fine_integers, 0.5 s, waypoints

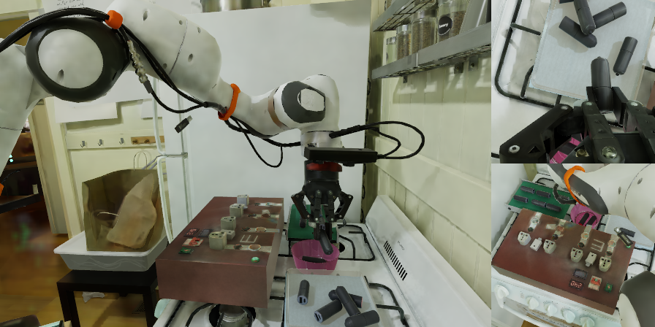R 653 -49 139, -17 -29 -94, -95 30 8, 21. Camera 278 -530 420, 38 90 -20, 92 -39 -4
65274,-4929,13884,16830,-22619,1821,2087

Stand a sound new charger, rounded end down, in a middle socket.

60567,617,17616,21574,-24422,-5003,0
